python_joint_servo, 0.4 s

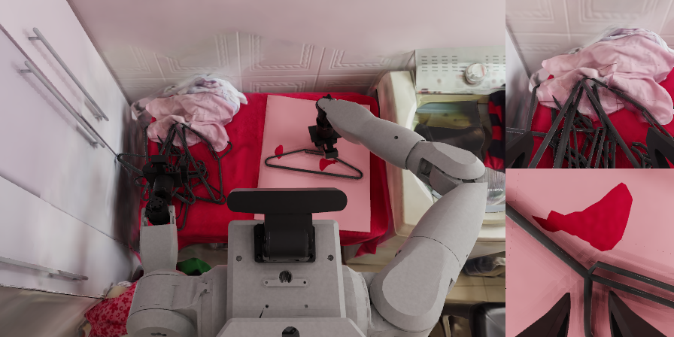R joints -64 -40 94 80 32 53 68, 564 -193 33, -17 -9 -98, -15 99 -7, 31. L joints -28 10 12 -124 13 30 5, 461 334 160, 92 1 -39, 1 -100 0, 89. Camera -14 39 1339, 35 2 -94, 0 -100 -2
right.servo_j([-1.109, -0.694, 1.633, 1.389, 0.566, 0.926, 1.188])
right.gripper.move(0.031)
left.servo_j([-0.491, 0.174, 0.208, -2.164, 0.221, 0.523, 0.079])
left.gripper.move(0.089)

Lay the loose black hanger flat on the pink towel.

right.servo_j([-1.142, -0.718, 1.634, 1.441, 0.504, 0.918, 1.240])
right.gripper.move(0.032)
